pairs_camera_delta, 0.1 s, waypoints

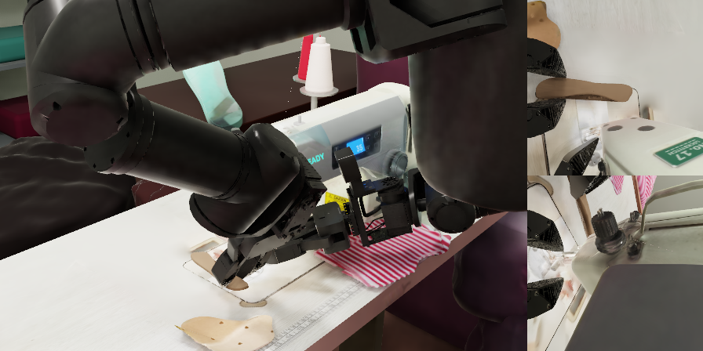R -16 129 1072, -95 29 8, -4 -39 92, 33. L -48 160 962, -33 62 71, 77 -25 58, 26. Camera 570, 0 -92 -39

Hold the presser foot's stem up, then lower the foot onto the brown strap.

R: position x=-10 y=+2 z=-1 rotation rx=+0.0 ry=+0.0 rz=+0.2 grip=-2 | L: position x=+8 y=+1 z=+0 rotation rx=+0.0 ry=-0.4 rz=-0.6 grip=-26
